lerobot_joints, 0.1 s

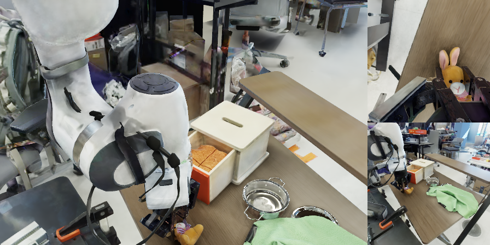R joints 8 29 0 -145 2 180 80, 460 60 22, 10 2 -99, 96 27 10, 27. Camera 217 -340 598, 45 69 -57, 84 -55 0
{"j1.pos": 7.8, "j2.pos": 29.1, "j3.pos": -0.3, "j4.pos": -144.8, "j5.pos": 2.4, "j6.pos": 179.8, "j7.pos": 79.6, "grip.pos": 32}

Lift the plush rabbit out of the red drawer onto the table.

{"j1.pos": 7.8, "j2.pos": 29.6, "j3.pos": -0.2, "j4.pos": -144.4, "j5.pos": 2.5, "j6.pos": 180.0, "j7.pos": 79.6, "grip.pos": 0}
